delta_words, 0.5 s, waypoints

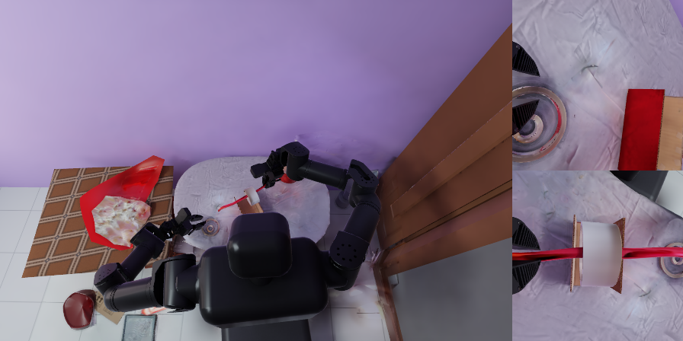R 29 1220 555, -24 96 -14, -49 1 87, 10. L -300 1399 436, 57 71 42, 58 1 -81, 24. Camera 1440, -1 89 46, 100 2 0

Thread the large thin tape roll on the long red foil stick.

R right 0 tipaway 0 close 10 L right 11 down 14 away 7 tipaway 0 close 1
